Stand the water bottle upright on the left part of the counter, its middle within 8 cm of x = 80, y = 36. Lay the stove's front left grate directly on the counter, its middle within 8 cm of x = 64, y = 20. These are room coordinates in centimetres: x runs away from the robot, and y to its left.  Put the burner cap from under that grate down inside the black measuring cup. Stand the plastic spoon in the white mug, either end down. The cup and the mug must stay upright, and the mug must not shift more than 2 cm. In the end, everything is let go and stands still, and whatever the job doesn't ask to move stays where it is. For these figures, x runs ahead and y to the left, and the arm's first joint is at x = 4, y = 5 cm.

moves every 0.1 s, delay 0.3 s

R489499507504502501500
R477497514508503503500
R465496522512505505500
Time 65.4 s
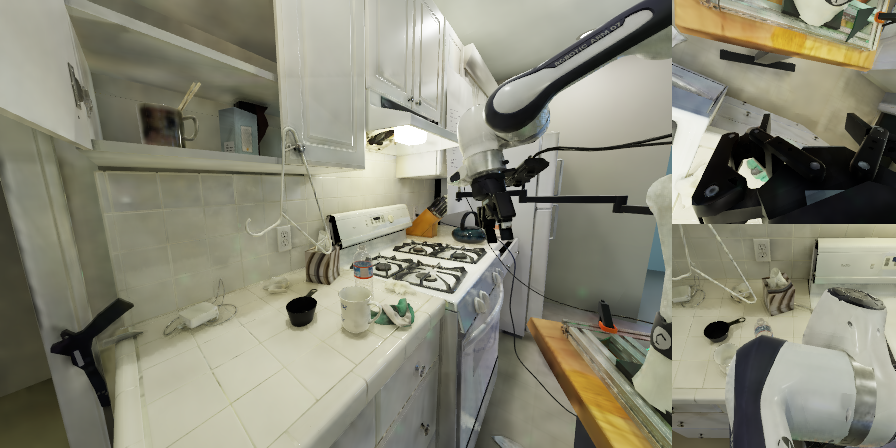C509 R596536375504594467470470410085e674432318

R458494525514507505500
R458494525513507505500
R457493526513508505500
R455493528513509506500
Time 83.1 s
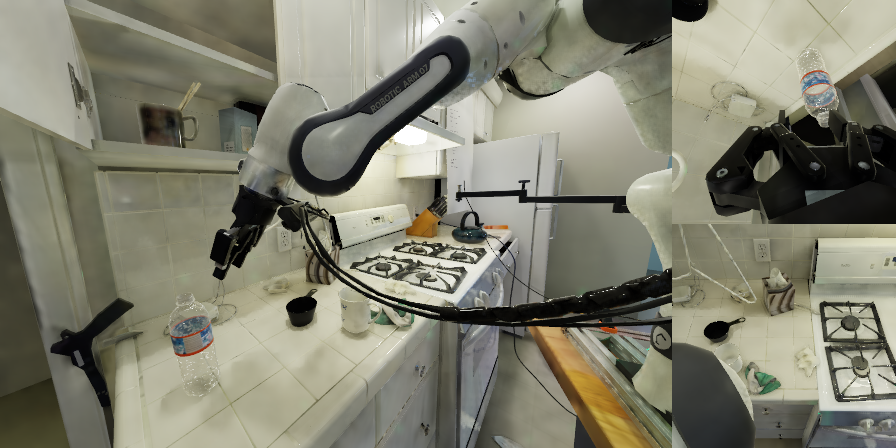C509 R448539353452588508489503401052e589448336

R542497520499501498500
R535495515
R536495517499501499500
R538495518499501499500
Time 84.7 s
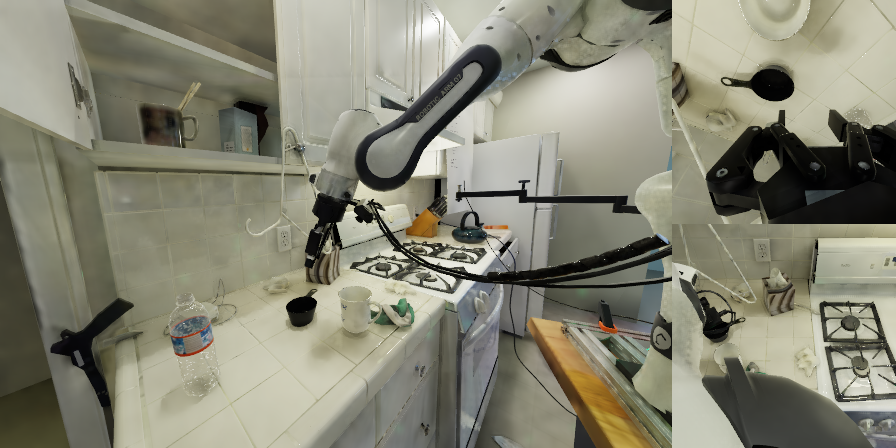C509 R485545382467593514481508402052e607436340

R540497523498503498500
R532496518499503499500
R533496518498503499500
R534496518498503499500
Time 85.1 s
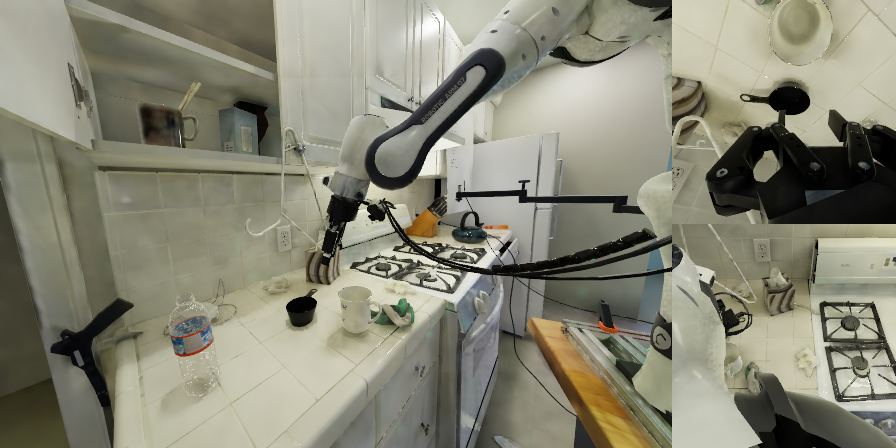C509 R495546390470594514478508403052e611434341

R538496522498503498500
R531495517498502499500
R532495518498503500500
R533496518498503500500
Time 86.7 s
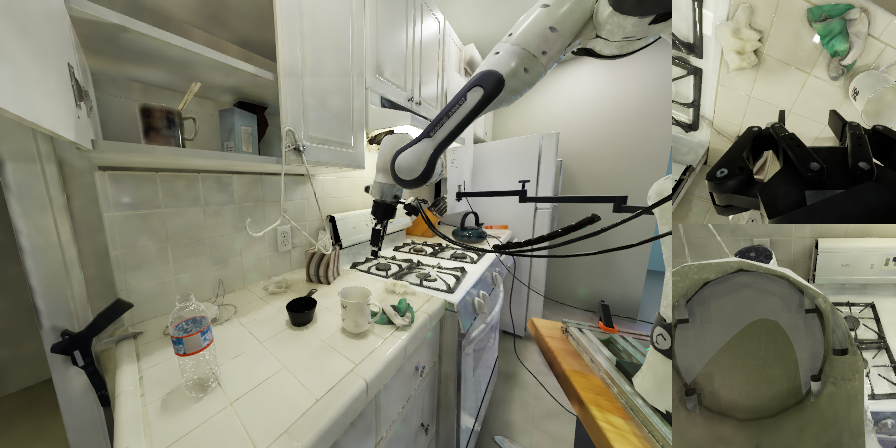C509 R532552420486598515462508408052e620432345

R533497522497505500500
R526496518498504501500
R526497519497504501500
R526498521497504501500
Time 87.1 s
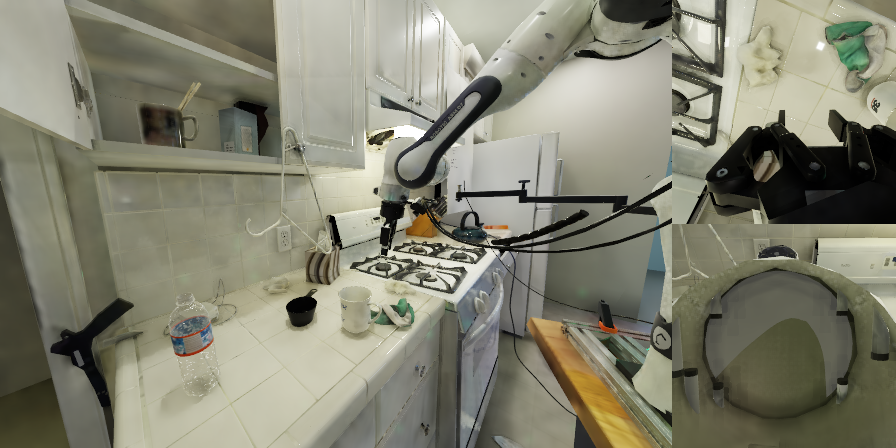C509 R542553427490599513457508410052e622432346

R530499525497505501500
R522498521498504501500
R522499524497504501500
R522500526497504501500
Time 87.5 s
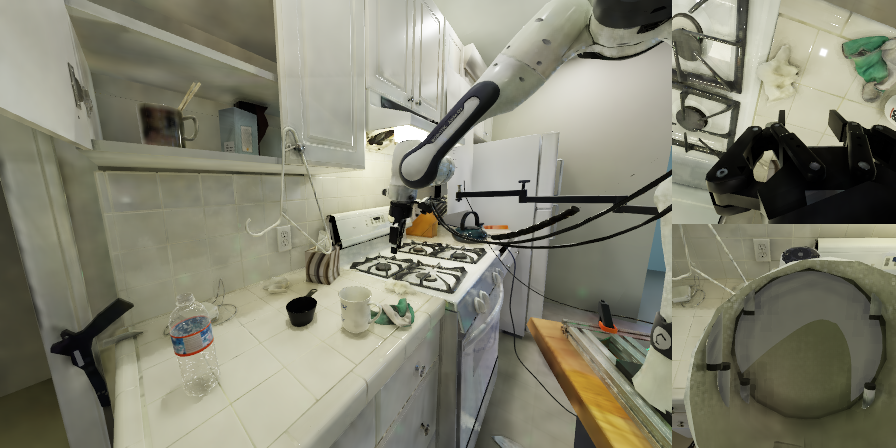C509 R552554434493599512453507412052e623432348

R526501531497505501500
R519501527498504501500
R520502528497504501500
R520503529497504501500
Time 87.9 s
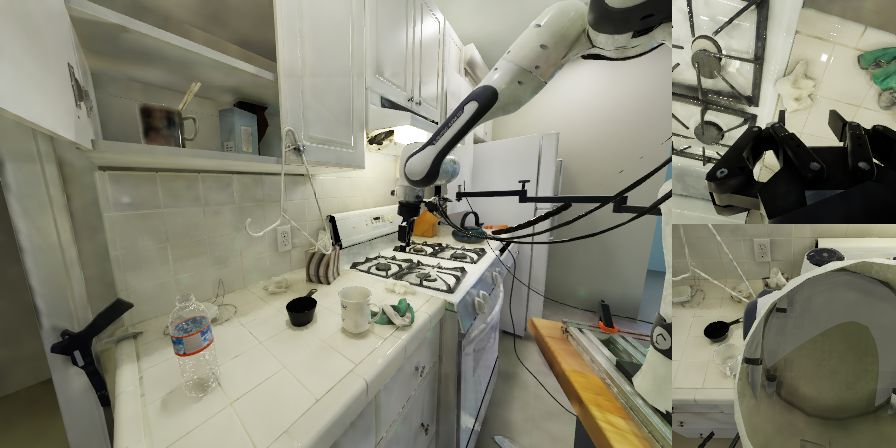C509 R561554440495599510448506415052e624432350

R524503533497505500500
R518502529497504501500
R519504530497503501500
R520506531497503501500
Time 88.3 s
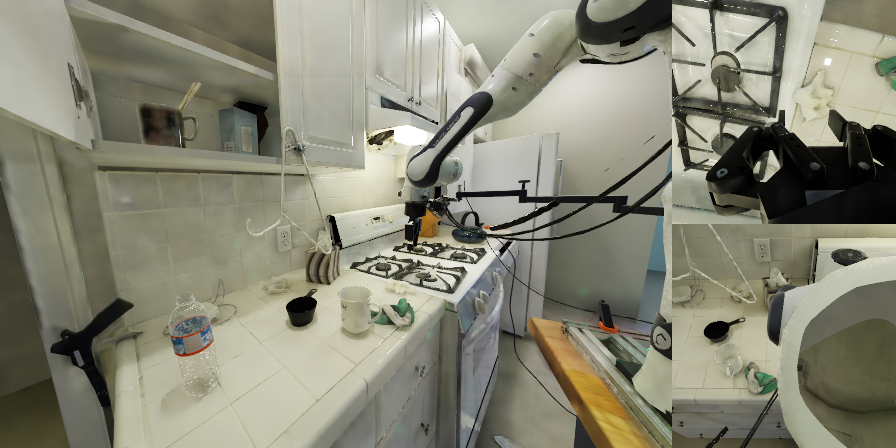C509 R570556447498600507444505417052e624433353

R525507535497504501500
R517505529498503501500
R518507530498503502500
R518509531498503502500
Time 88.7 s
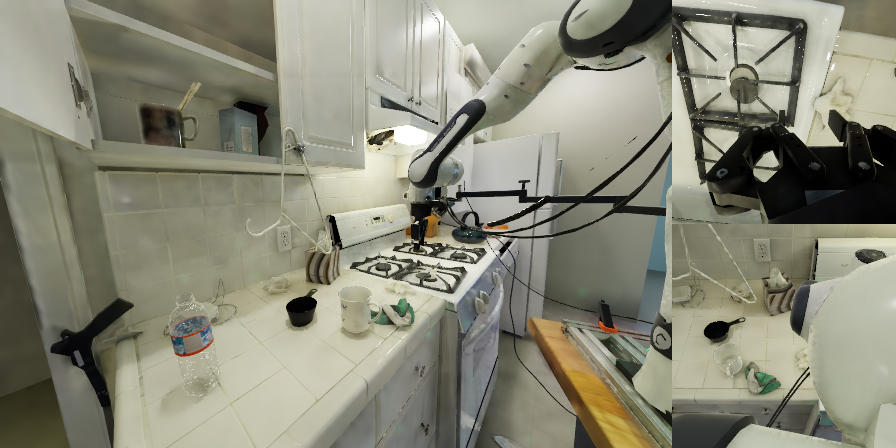C509 R579558454500600504441503420052e623435357

R522512533498503502500
R524515535498503501500
R522517534
R517517531
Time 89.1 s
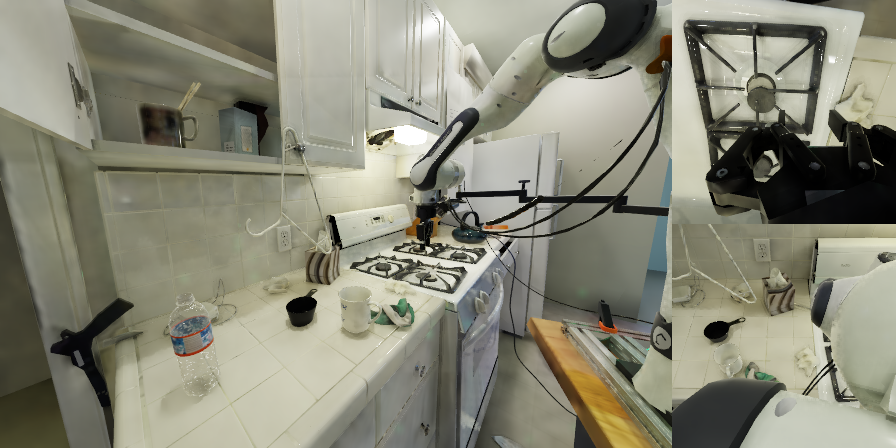C509 R587560461501600502438502422052e622438362

R512515528500501502500
R505509522
R502507519501500503500
R500506517501500503500
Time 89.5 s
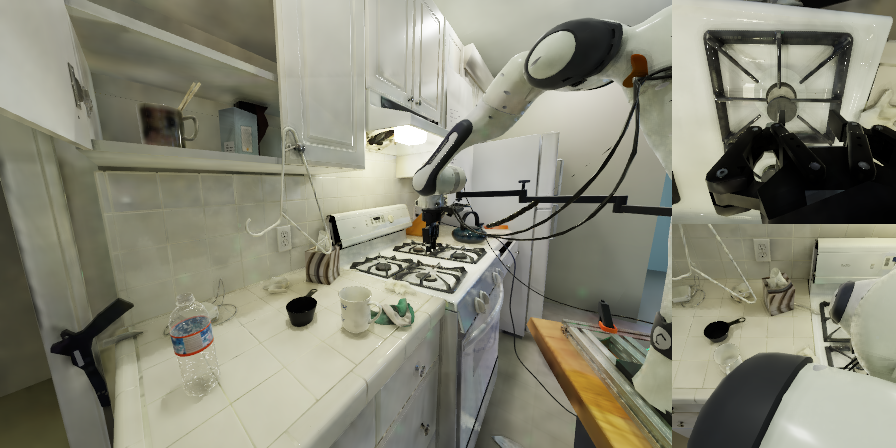C509 R596566468503600500436501423052e621441367

R500506516501500503500
R501506516501500503500
R500505516501500503500
R500505515501500503500
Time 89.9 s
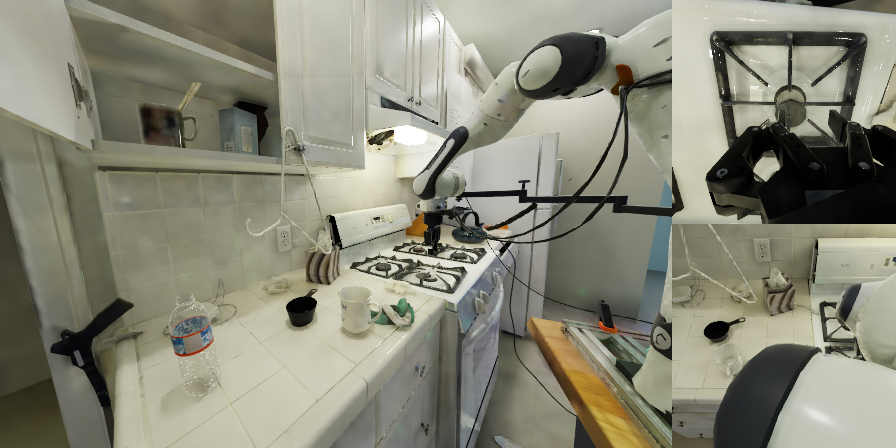C509 R598569470503600499435501424052e620444370

R500505515502499503500
R499504514502499503500
R497502513502500504500
R495500513502500504500
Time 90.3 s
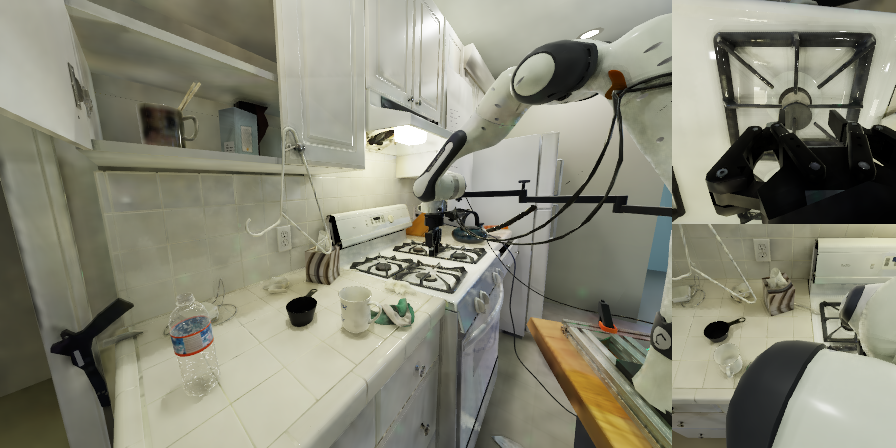C509 R600571472503600498435501424052e620445372

R494499512502500504500
R494499512502500503500
R494499511502499503500
R495499509502499502500
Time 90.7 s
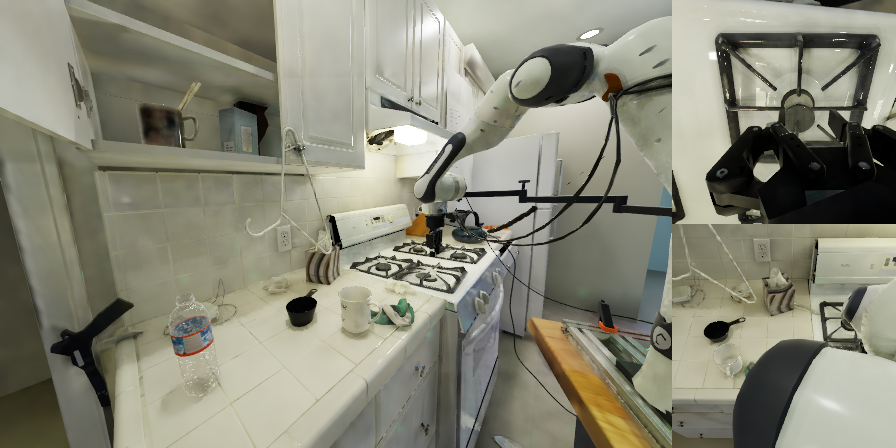C509 R601572473503600498435500424052e619446373

R497500507
R498500504
R499501503
hold
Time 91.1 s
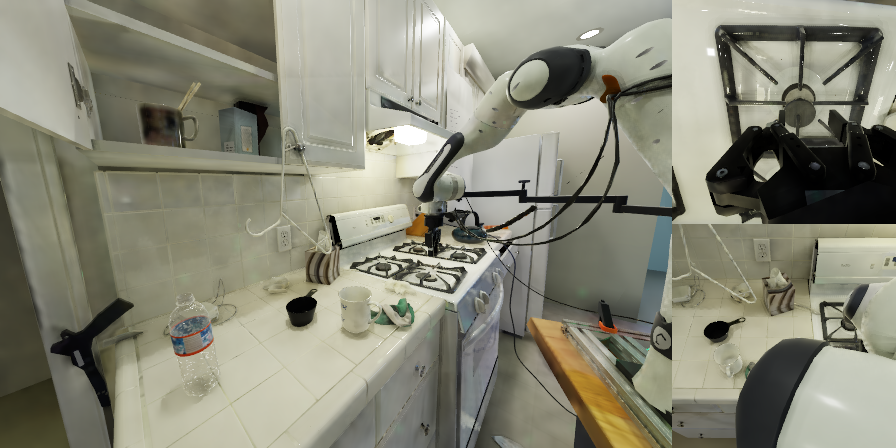C509 R600571475501600499436499423052e619446374

hold
hold
hold
hold
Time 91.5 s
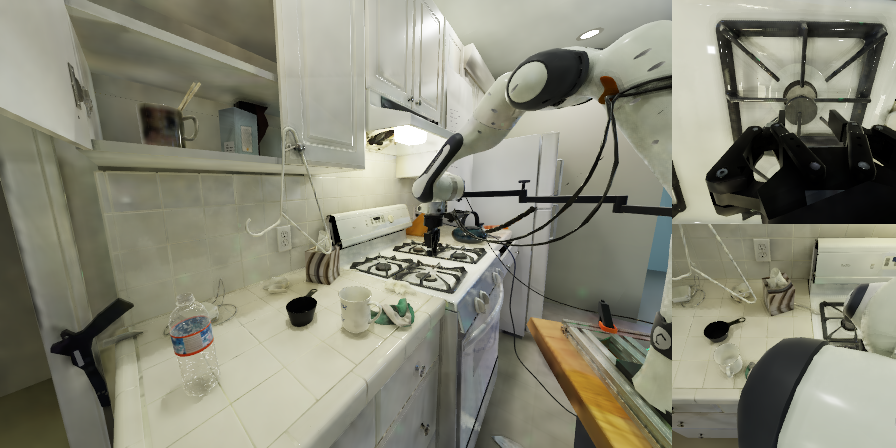C509 R599571475500600500436500423052e619447374

R500507499500501500460
R500514499500501500460
R500522499500501500460
R500527499500501500464
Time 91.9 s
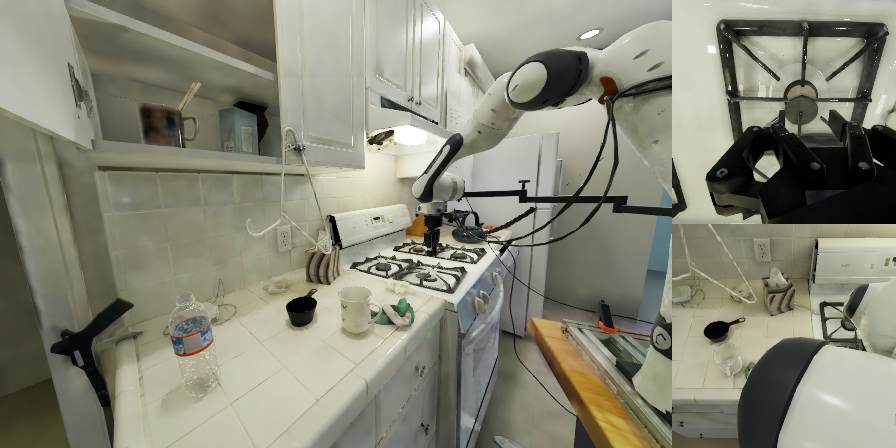C509 R599571476500600500436500423049e619447374

R499529499500501500474
R498529499500501501483
R498525499500501501493
R499522499
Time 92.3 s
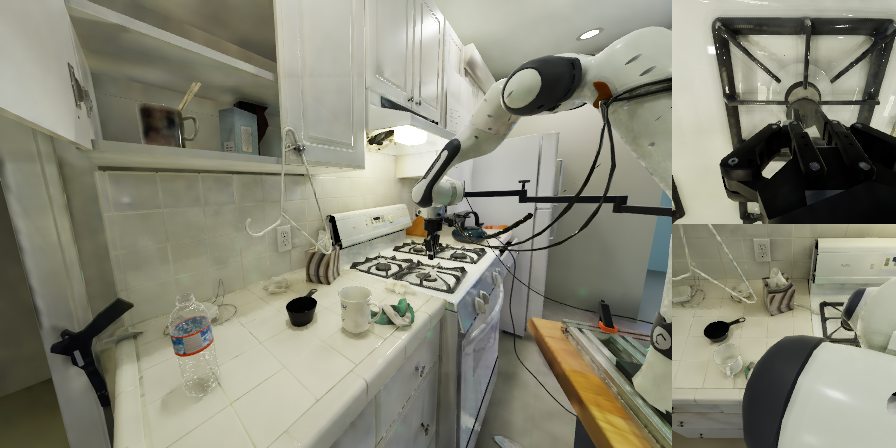C509 R599578476501600500435501424010e617449376

R499519499
R498516499
R498510500
R498509500
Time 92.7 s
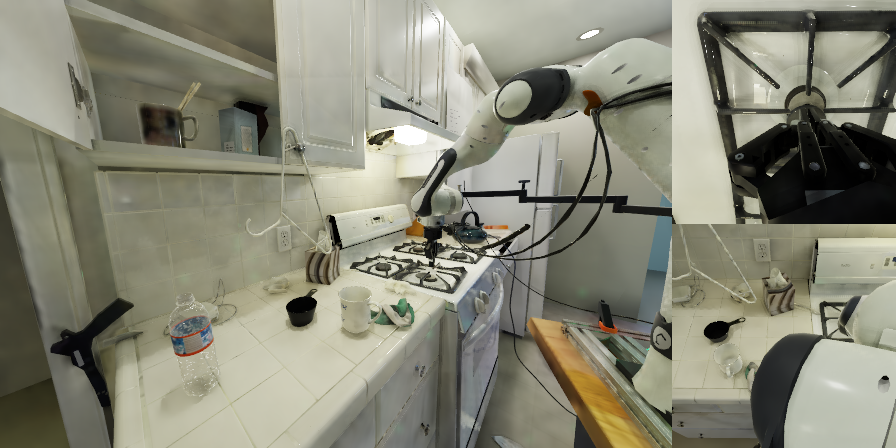C509 R600585476500600500434501425003e616453379

R498508500
R498508500
R498509500
R498510499
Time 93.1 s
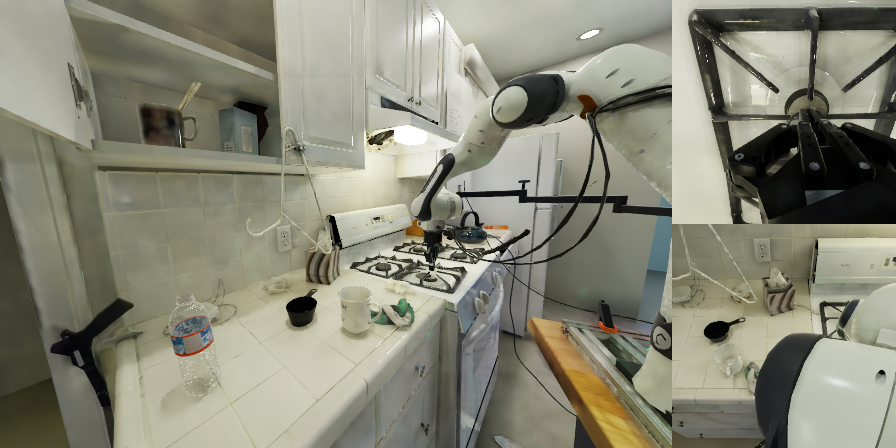C509 R600589475500600500434501425003e615454381

R498510499
R498507500
R498504500
R497501500
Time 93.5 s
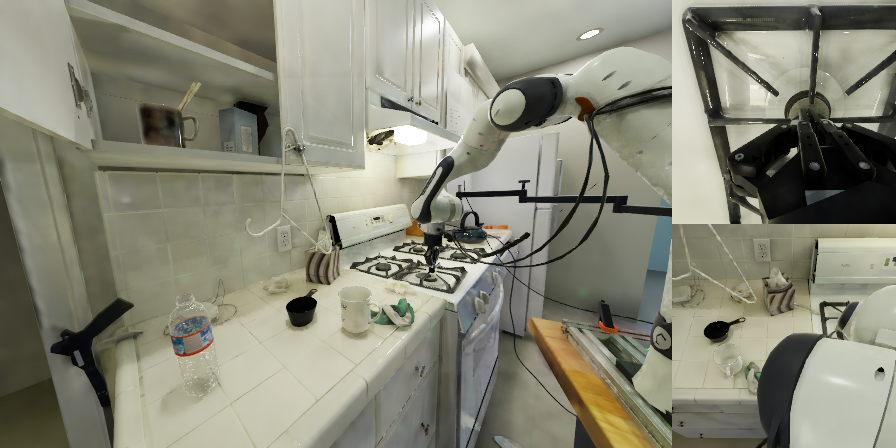C509 R600591475500600500434501425003e615455381

R497500501
R497499501
R497500500
R498500500
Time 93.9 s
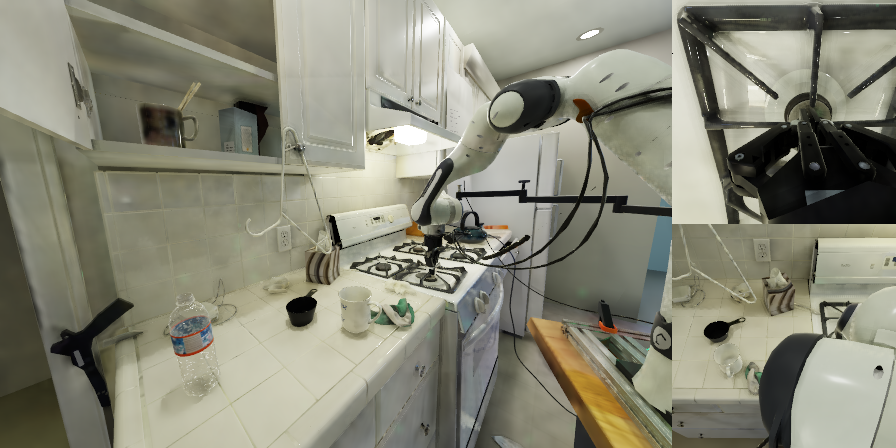C509 R600592475501600500434501425003e615456382

hold
hold
hold
hold
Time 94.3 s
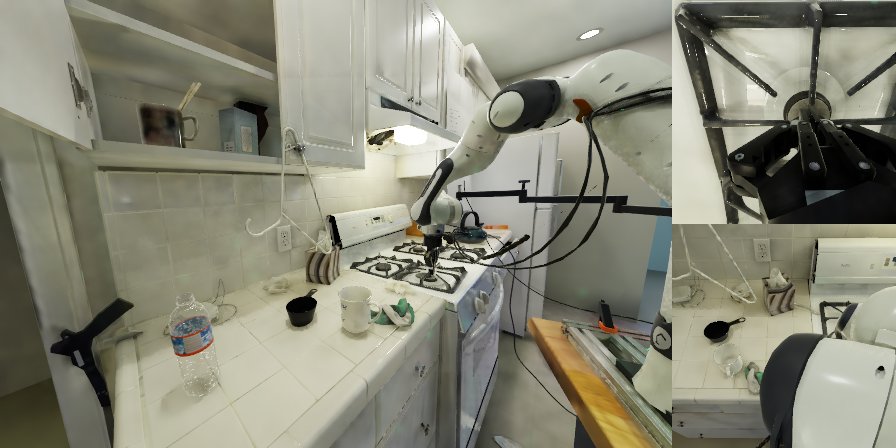C509 R599592475500600500434500425003e615456382

R500500500500500500540
R500500500500500500540
R500500500500500500540
R500500500500500500540
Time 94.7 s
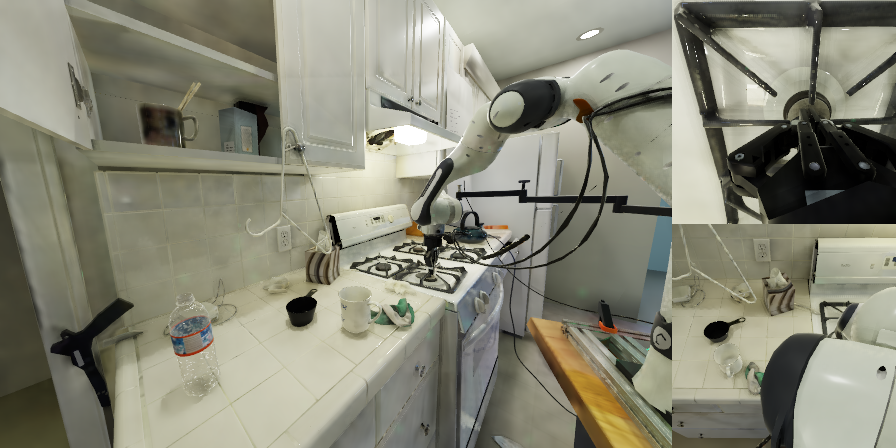C509 R599592475500600500434500425006e615456382

R501499500500500500540
R501499500500500500540
R501499500500500500540
R501499500500500500540
